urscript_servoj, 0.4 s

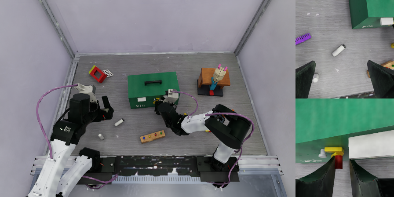R joints 54 99 36 38 37 39, 317 -22 78, 92 22 -34, 9 -93 -37, 23. L joints -16 37 49 -49 -2 -20, 204 242 217, 76 -17 -63, -1 -97 24, 87. Camera -159 17 955, 50 2 -87, 0 -100 -2
servoj([0.9390, 1.7287, 0.6281, 0.6629, 0.6496, 0.6739]) # right
rq_move(189) # right
servoj([-0.2753, 0.6503, 0.8519, -0.8622, -0.0394, -0.3535]) # left
rq_move(0) # left

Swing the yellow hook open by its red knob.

servoj([1.0611, 1.7886, 0.8424, 0.3361, 0.9191, 0.4172]) # right
rq_move(190) # right
